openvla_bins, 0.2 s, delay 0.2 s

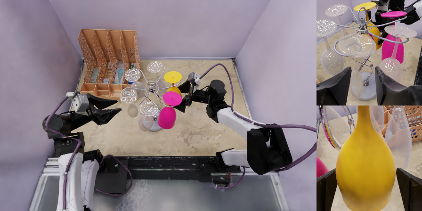R 74 -43 750, -97 -19 15, 24 -77 58, 89. L -165 -1 598, 87 -47 15, 49 76 -42, 35. Camera 856, 0 -48 -87

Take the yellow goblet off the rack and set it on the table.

128 128 129 127 128 128 184 128 128 128 128 128 128 103
